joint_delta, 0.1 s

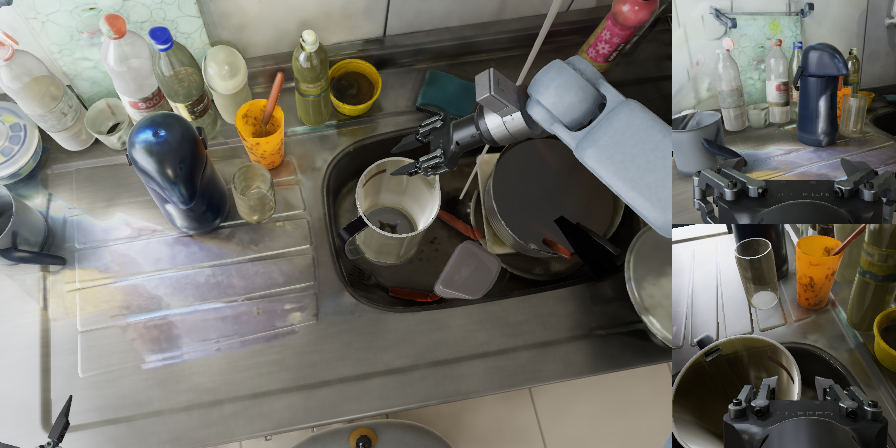R joints -146 -43 107 73 61 -19 -57, 589 -112 231, 10 70 -71, 97 -22 -8, 41. L joints 105 -66 -100 -117 -40 22 64, 305 451 301, 90 -36 -24, -38 -92 -4, 103. Camera 195 53 1112, 32 -5 -95, -16 -99 0

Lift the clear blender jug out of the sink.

R495497500498500502505499
